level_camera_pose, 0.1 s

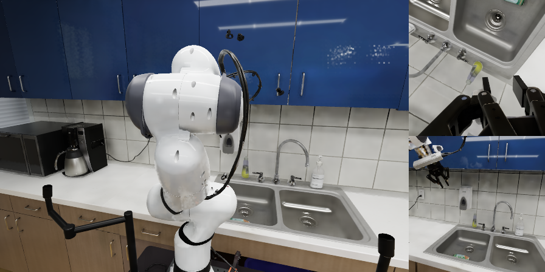R 93 247 990, 36 82 44, -91 42 -3, 33. Camera 878, 0 25 97, 100 0 0
R523562497536582544409542497033

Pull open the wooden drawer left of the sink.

R510580496544584532415550484032
